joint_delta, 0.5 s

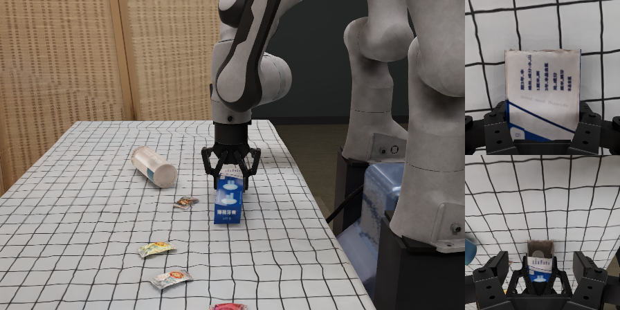R joints 14 -7 -16 -155 53 132 1, 383 -152 140, 0 62 -79, -100 1 0, 60. L joints -5 15 -18 -149 14 163 11, 389 58 23, 0 -1 -100, -100 4 0, 50. Camera 374 1181 438, 1 -96 -29, -100 -1 0

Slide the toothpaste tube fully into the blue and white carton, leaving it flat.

R500500500500500500500499 L496497502500502496497535
